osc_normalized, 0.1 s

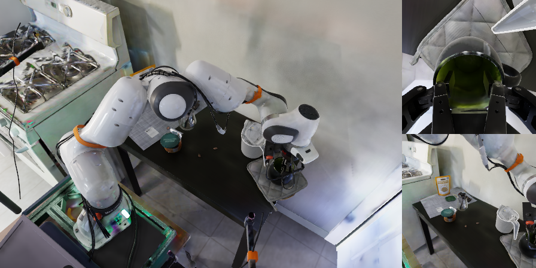R 529 -454 99, 0 0 -100, 94 34 0, 46. Camera -161 -544 1080, 51 38 -78, 60 -80 0

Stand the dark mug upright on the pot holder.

[0.000, 0.000, 0.000, 0.000, 0.000, 0.000, -0.10]
